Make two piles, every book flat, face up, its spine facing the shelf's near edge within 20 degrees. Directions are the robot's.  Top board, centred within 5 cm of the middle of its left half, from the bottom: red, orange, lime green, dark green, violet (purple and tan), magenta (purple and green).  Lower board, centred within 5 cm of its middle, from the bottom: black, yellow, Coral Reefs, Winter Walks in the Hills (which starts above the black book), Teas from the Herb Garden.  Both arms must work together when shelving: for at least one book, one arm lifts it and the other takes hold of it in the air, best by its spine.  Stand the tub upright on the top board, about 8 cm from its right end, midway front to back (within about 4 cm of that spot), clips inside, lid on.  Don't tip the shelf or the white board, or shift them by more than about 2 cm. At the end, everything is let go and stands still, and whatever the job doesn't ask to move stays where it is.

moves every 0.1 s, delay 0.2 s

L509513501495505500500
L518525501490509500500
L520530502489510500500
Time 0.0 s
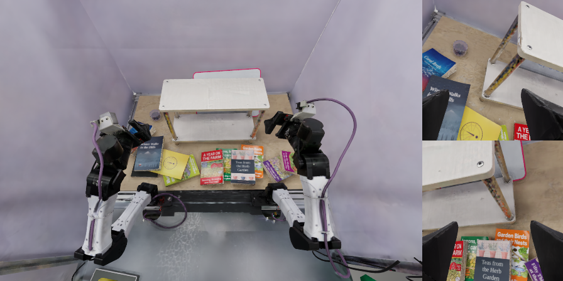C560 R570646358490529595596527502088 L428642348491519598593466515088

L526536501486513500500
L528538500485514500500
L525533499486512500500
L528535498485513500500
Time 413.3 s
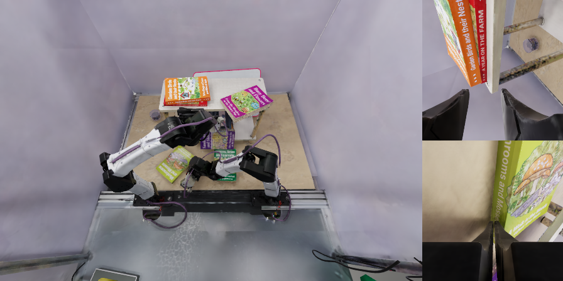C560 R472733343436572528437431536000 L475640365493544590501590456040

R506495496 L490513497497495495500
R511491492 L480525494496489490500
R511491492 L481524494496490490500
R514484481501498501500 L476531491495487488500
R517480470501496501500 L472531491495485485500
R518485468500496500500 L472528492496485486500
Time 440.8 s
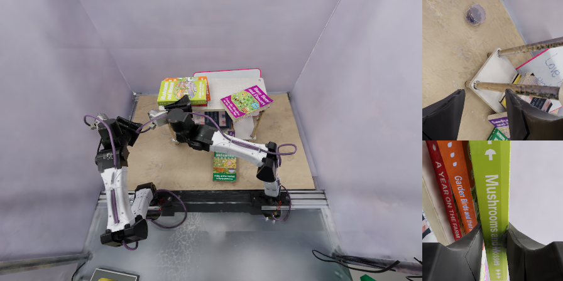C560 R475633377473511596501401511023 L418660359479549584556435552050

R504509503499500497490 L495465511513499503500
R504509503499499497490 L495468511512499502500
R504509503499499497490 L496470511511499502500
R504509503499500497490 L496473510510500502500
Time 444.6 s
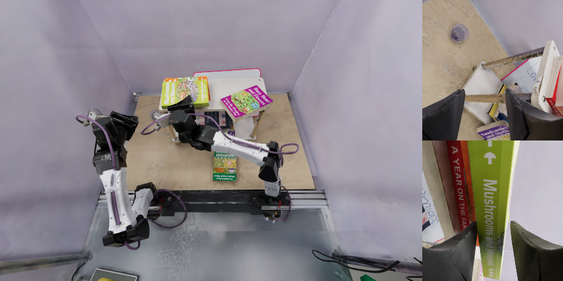C560 R478637379477514596494401513051 L417650362477537590558430543050

R494489468502496506500
R495482461503495508500
R493479466503494510483
R492480475502495510482
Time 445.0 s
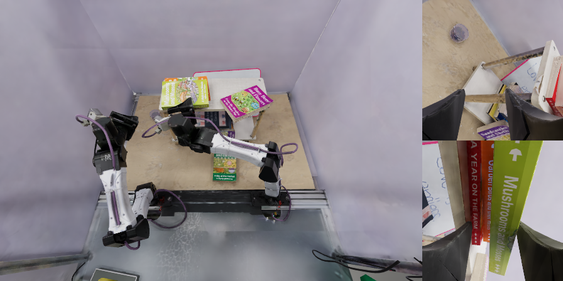C560 R478641374479515597491401514053 L417650362477537590558430543050

R491482485502496510470
R489485489502496510482
R486486489502496509475
R484487489501495509486
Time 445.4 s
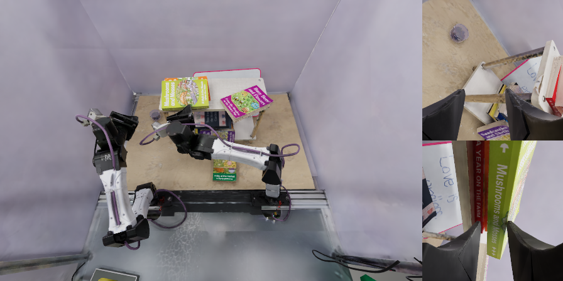C560 R478640369478515597491401513025 L417650362477537590558430543050

R483487498501495509491
R483487509501494509500
R483486518501494509500
R482486522501493508500
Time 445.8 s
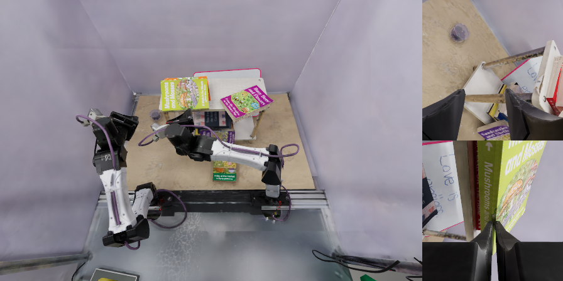C560 R477640368480514597492401513002 L417650362477537590558430543050

R483486528501493508500
R484486531502492507500
R484486530502492507500
R483485529502491506500
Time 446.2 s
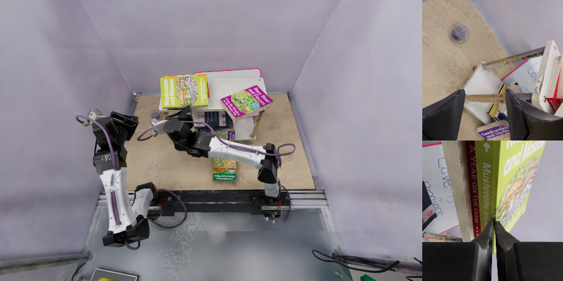C560 R477640374481514597495401513002 L417650362477537590558430543050

R482484521502491507500
R482484513502490506500
R483485506502490506500
R483485503502490506500
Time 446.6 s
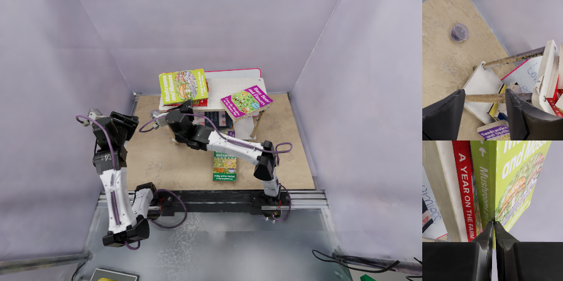C560 R477640381482514597495401514001 L417650362478537590558430543050

R483485502503491506500
R483484496503491506500
R484485491502491505500
R485487486502492505500
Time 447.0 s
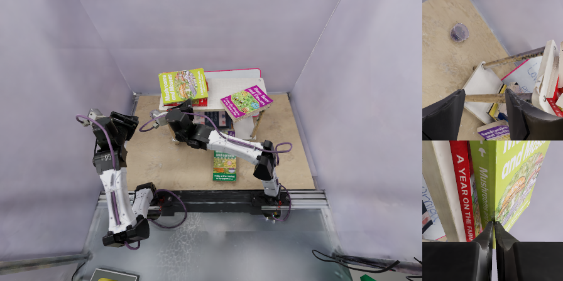C560 R477639381481514597495401513001 L417650362478537590558430543050

R486489484501492505500
R488489483501493505500
R489489481501493505500
R490488479501493505500
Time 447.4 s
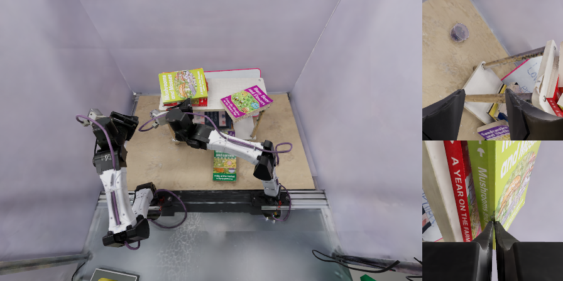C560 R476638381480513597496401513001 L417650362478537590558430543050

R492488479501494505505
R495488482501495505505
R498488485501496505505
R500488488501497505500
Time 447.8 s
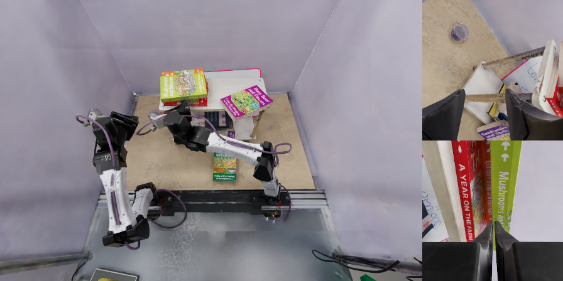C560 R474638378477513596495401513001 L417650362478537590558430543050

R501488490501497505500
R501488490501497505500
R501488490501497505500
R501488490501497505500
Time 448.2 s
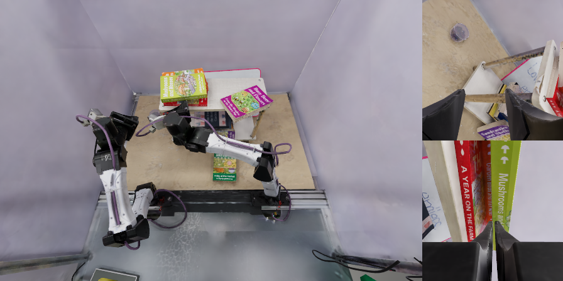C560 R473639377476513596495401513001 L417650362478537590558430543050

R501487493501498505500
R501490497501499504500
R499497500
R498502501
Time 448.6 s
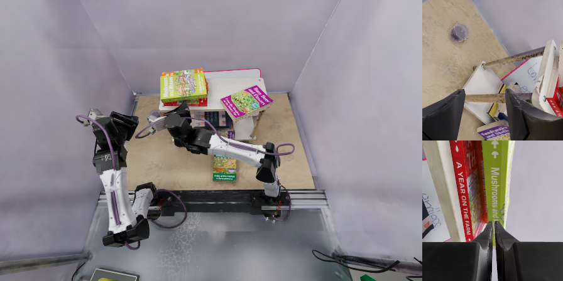C560 R474636374474512596497401512001 L417650362478537590558430543050

R497503501
R498503501
R498503501
R498503501
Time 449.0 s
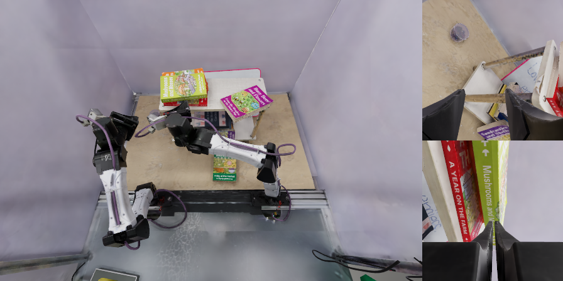C560 R474635374474511596499401511001 L417650362478537590558430543050

R498503501
R498503501
R498503501
R499503501
R499503501
R499503501
R499503501
R499503501
R499503501
R499502501
R499502501
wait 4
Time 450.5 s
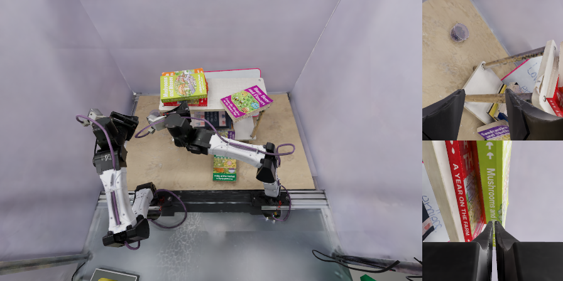C560 R473636374474511596499401511001 L417650362478537590558430543050

R512505494497504507506 L511505501500507503500
R524511489494508513506 L522511501501514507500
R536517484491511518506 L532515501502521510500
R547517480490514521500 L538513501504525512500
R554511477492516525505 L538509502505526513500
R557508477493518527500 L537507503506527514500
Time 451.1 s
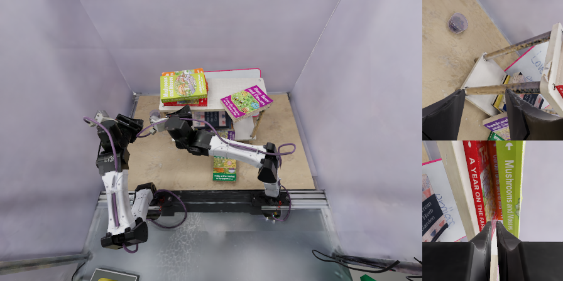C560 R476642373477516596507402518005 L422656361486538591564433538050

R546506483495515520500 L527503503506520511500
R544509484495515519500 L527503503506520511500
R545515483495515518500 L529504502507521511500
R540515485496513514500 L525502502507518509500
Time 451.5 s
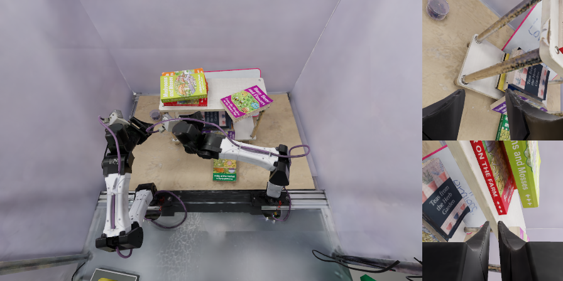C560 R489645368485519597534409523008 L432661361505537593577440520050

R544513484496513516507 L527506501506520509500
R547511484497515519507 L528506500507521510500
R542509486498513515505 L525503500507518509500
R546509486498514516500 L528506499507520509500
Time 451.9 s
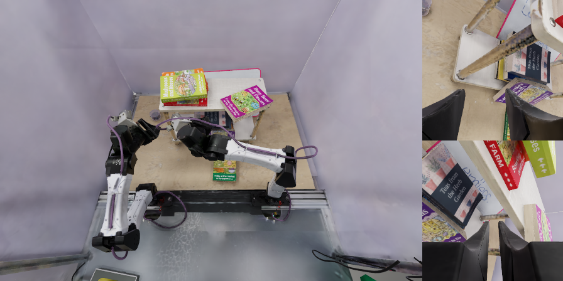C560 R497651364491524597549417525015 L439665361518536592584445505050

R548511486498515517500 L528506499508521510500
R542511488498513513500 L523504500507518508500
R547511488498515514506 L526507498507520509500
R550512489498516516506 L529508498507522509500
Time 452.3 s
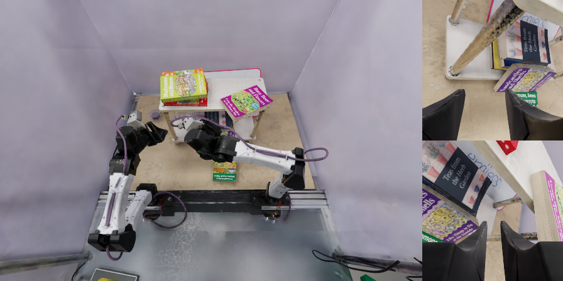C560 R505654361496527596563426524015 L446669360530536588586451491050

R544511491499514512505 L525507499506519508500
R549510491499516513500 L528511498506520508500
R551510492499517515500 L528513499507521509500
R544510494499515511500 L524510499506518507500
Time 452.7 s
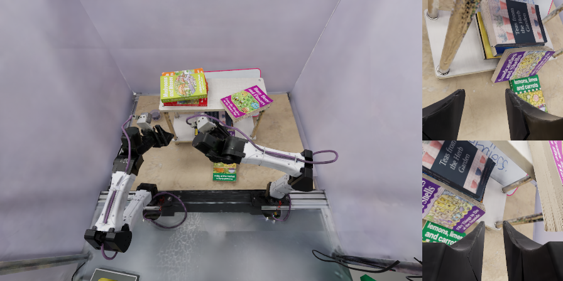C560 R515658357501532595577439519021 L453673359544536582586457473050

R548512494499516511506 L527512498506520508500
R549513493498517513506 L528513498507522509500
R554518493496519515507 L534517495508526510500
R557519492495520516500 L536521493508528510500
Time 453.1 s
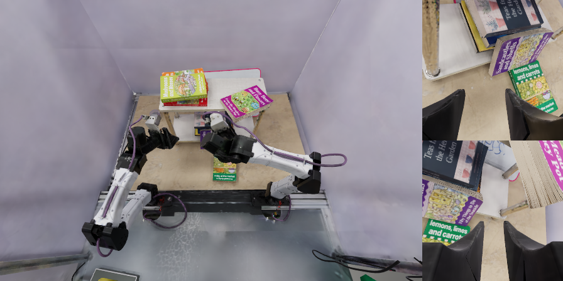C560 R526661356510535593587452509027 L460678358555538575583464457050

R555519492495521517506 L536522494508529510500
R552521491494521516500 L536522494509529509500
R549524491493521516505 L536522493510529509500
R546525491493520515500 L536523492510529508500
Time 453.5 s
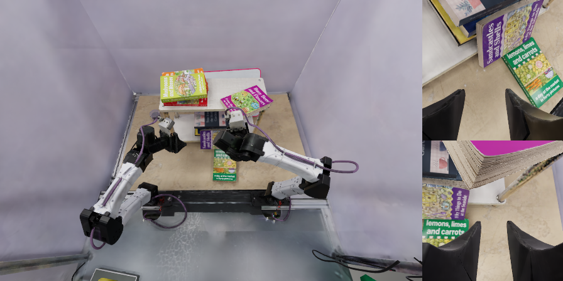C560 R540665355520542588595470492033 L469687356568543559573472437050

R544526490493520514505 L535524491510530508500
R541526489492520514500 L535523492511530507500
R538528490492521514506 L535524491511530507500
R537530489491521513500 L536526489511530506500
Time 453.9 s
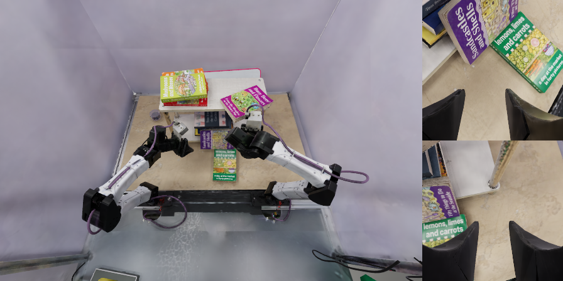C560 R550670354528550582596485476037 L477696354576548543558479421050

R534532489490521513505 L535527488511530506500
R532533488490520513500 L535528487511530505500
R529533488490520513505 L535529487511530505500
R527535488490520513500 L536528487511530504500
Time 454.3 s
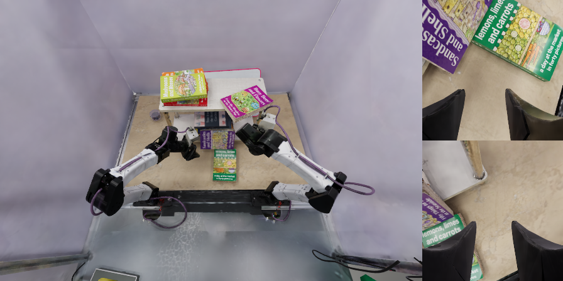C560 R560678353536561570590498455043 L487707351581554525537487408050

R517525491493514509500 L527515492509523502500
R515525492494514509500 L528511494510523500500
R515526492494514510500 L532508496511523499500
R514523493495512508500 L530504497510521498500
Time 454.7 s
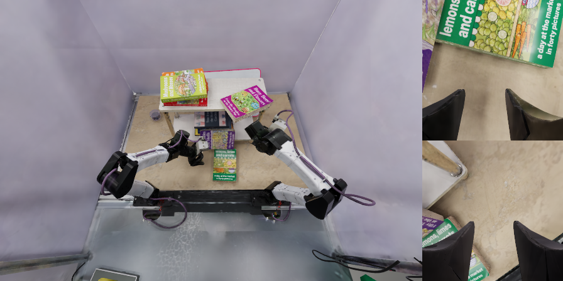C560 R568686351541572556578504438047 L493720346579561506513492401050

R517525492494515509505 L523501497507515498500
R515526493494515510505 L514491501506509496500
R518532491492518512505 L513486503505506495500
R521535490491520513500 L512486502504505495500
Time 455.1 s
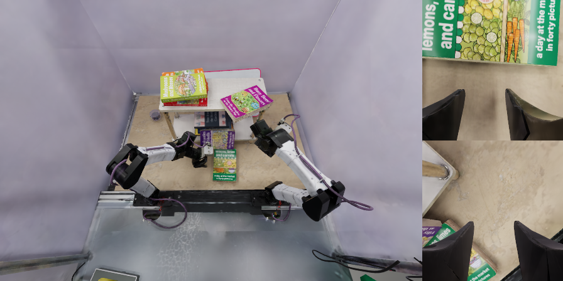C560 R572693351541579546567508426051 L498725344578563497500496400050

R518536490491520514500 L512486502503505495500
R516536490491520514500 L511488501502504496500
R515537489491519514500 L507492500501503497500
R514537488491519514500 L503497498
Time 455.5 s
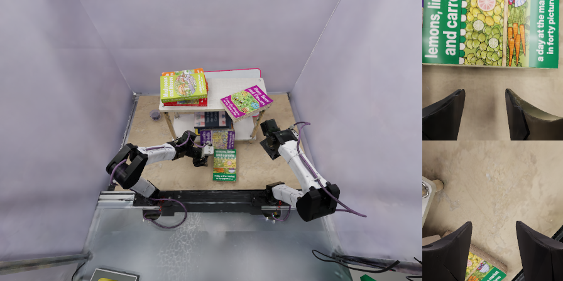C560 R579702349538587530546510412053 L500722345580560497497500400050

R513536487491519515500 L500501498
R513535487491520515500 L499502499
R511533487492518514500 L499502499
R509530487493516513500 L499502499
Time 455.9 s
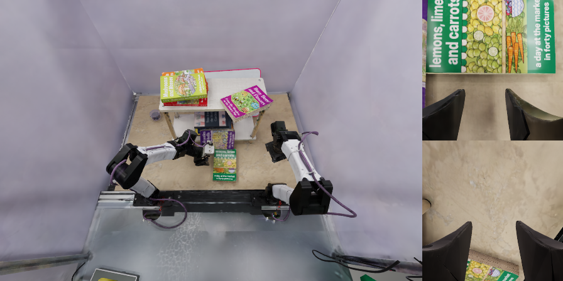C560 R585712347530594515524508403053 L501721345581559496495500400050

R506525488494513511500 L499502499
R503518490496508507500 L499502500
R502515490496506506500 L499502500
R501514489496505505500 L498502500
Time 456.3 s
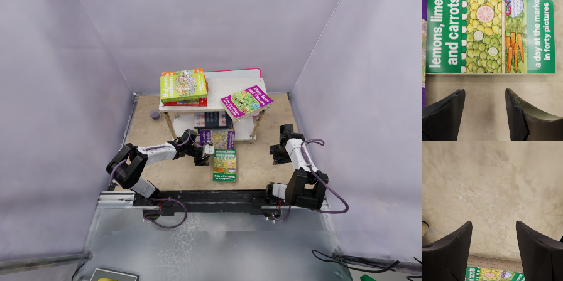C560 R588718345522597507508505400053 L501721345581559496495500400050

R503515488494506505500 L499502500
R502516486494506505500 L499502500
R502515486494506505500 L499502500
R502514486494506505500 L499502500
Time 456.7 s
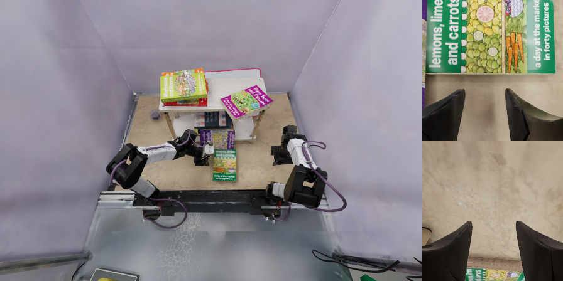C560 R589721346518598505502505400053 L501721345581559496495500400050

R502513487494505505500 L499502500
R500511487495503504500 L499502500
R498508487496502502500
R497506487496500501500
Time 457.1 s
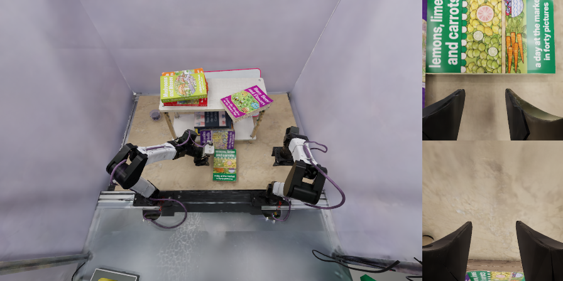C560 R591723345514599502495503400053 L501721345581559496495500400050

R497505488496500501500
R497505488496500501500
R497505488496500501500
R497504489496500501500
R498502492
